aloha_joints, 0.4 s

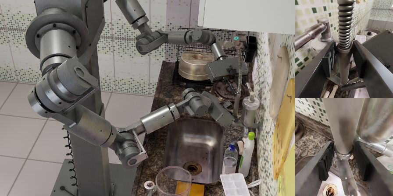R joints 129 -91 -104 -65 1 56 0, 684 -42 215, 67 37 -64, 48 -88 1, 30. L joints 47 98 -69 -65 -37 48 33, 686 -34 349, 40 -86 -32, -91 -42 0, 24. Torso joints 357. Base. Camera 495 -1475 1447, -10 77 -63, 99 13 0
[0.823, 1.705, -1.204, -1.140, -0.653, 0.842, 0.584, 0.25, 2.244, -1.592, -1.812, -1.130, 0.016, 0.980, -0.002, 0.32, 0.357, 0.000, 0.000, 0.000]

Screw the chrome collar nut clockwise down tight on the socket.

[0.823, 1.705, -1.204, -1.140, -0.653, 0.842, 0.584, 0.00, 2.241, -1.691, -1.796, -1.100, -0.273, 0.989, 0.261, 0.28, 0.357, 0.000, 0.000, -0.001]
